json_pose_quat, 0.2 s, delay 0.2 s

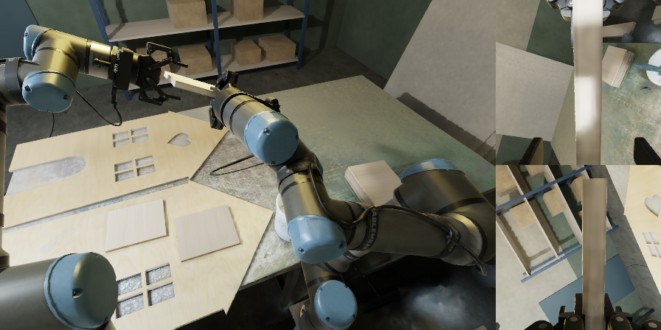R 441 -159 679, 96 6 -28, -28 44 -86, 16. L 539 -99 672, -6 -90 -43, -31 43 -85, 81. Camera -119 -40 1016, 65 -24 -72, -35 -94 0
{"right": {"position": [0.441, -0.159, 0.679], "rotation": [0.521, -0.439, 0.669, -0.297], "gripper": 0.016}, "left": {"position": [0.539, -0.099, 0.672], "rotation": [0.109, 0.116, -0.838, 0.522], "gripper": 0.081}}

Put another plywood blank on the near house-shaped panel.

{"right": {"rotation": [0.521, -0.440, 0.668, -0.296], "gripper": 0.000}, "left": {"position": [0.537, -0.100, 0.675], "gripper": 0.008}}
